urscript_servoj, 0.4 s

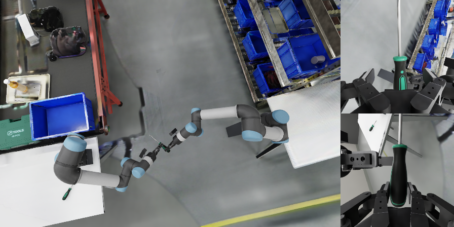R joints -102 -37 70 -170 -57 58, -69 72 264, -39 72 -58, 35 -46 -81, 29. L joints 61 -59 104 -157 -44 -150, -48 128 271, 50 -59 -64, 41 -49 77, 85. Camera -89 52 1650, 21 -4 -98, -19 -98 0
servoj([-1.7866, -0.6471, 1.2289, -2.9741, -1.0026, 1.0169]) # right
rq_move(167) # right
servoj([1.0600, -1.0381, 1.8132, -2.7411, -0.7675, -2.6095]) # left
rq_move(0) # left

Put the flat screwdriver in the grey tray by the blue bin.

servoj([-1.7893, -0.6503, 1.2296, -2.9733, -1.0039, 1.0158]) # right
rq_move(255) # right
servoj([1.0609, -1.0432, 1.8154, -2.7407, -0.7685, -2.6085]) # left
